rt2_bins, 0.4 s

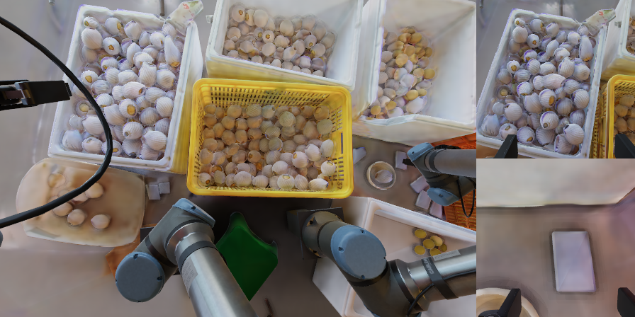R 217 -822 97, 23 -7 -97, -29 -96 0, 87. L 375 333 721, 47 -1 -88, 1 -100 1, 88. Camera 198 42 1071, 11 -5 -99, -9 -99 4

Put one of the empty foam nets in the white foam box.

0 132 121 127 128 122 126 1 128 128 128 128 128 128 0
